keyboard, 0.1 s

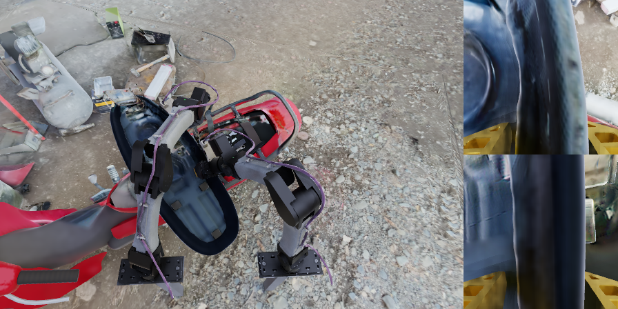R -97 859 508, -58 74 34, 73 29 62, 47. L -225 789 656, -61 70 38, 58 6 82, 42. Camera 1530, 1 83 55, 100 -1 0

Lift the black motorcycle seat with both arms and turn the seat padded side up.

R> x45 L> x42
